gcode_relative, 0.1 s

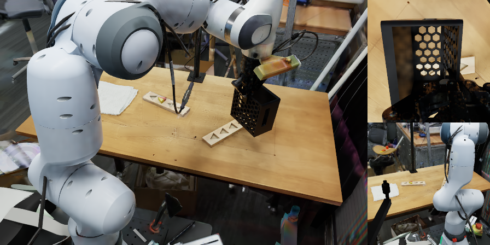R 516 -277 211, 0 1 -100, -73 69 1, 5. Camera -300 -320 805, 71 23 -66, 30 -95 1

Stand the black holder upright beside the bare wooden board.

G91 G1 X7.6 Y-9.1 Z-2.0 A0.0 B0.0 C4.2 S0.0
